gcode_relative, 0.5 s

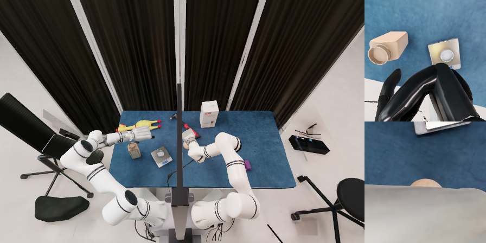R 467 -30 94, -20 16 -97, 91 41 -12, 58, tips -32 89 122, -47 137 136, -39 76 79, -52 77 65, -65 78 52. L 431 233 195, -6 -3 -100, 33 -94 1, 76, tips 25 79 132, 42 142 142, 35 76 81, 48 79 68, 64 75 59. Camera -161 2 1246, 57 1 -82, 2 -100 1

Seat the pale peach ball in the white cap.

T1 G91 G1 X-28.8 Y120.2 Z3.2 A10.4 B1.1 C13.4 S12.0
T2 G91 G1 X0.0 Y0.0 Z0.0 A0.0 B0.0 C0.0 S83.6
